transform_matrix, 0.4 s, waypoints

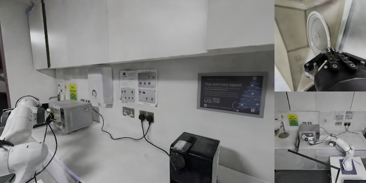R 783 -439 83, 16 -80 -58, -9 57 -82, 7. Camera -760 80 555, 63 -77 -13, -78 -63 -1
matrix: -0.983 -0.089 0.163 0.783 -0.184 0.572 -0.799 -0.439 -0.022 -0.815 -0.579 0.083; gripper: 0.007

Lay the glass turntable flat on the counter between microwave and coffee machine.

matrix: -0.985 -0.089 0.149 0.777 -0.173 0.570 -0.803 -0.440 -0.014 -0.817 -0.576 0.083; gripper: 0.000
